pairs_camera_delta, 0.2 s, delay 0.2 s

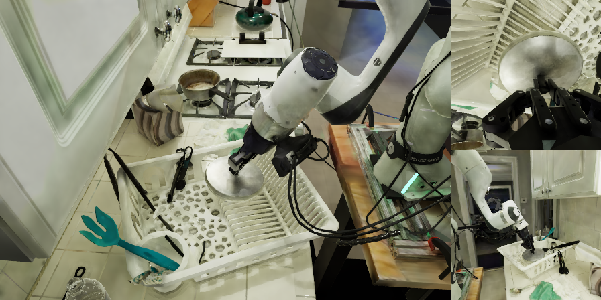R 28 43 765, -38 55 74, -65 41 -64, 23. Camera 684, 0 -73 -68

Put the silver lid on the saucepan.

position x=+13 y=-41 z=-26 rotation rx=+0.7 ry=-1.3 rz=+0.0 grip=-22
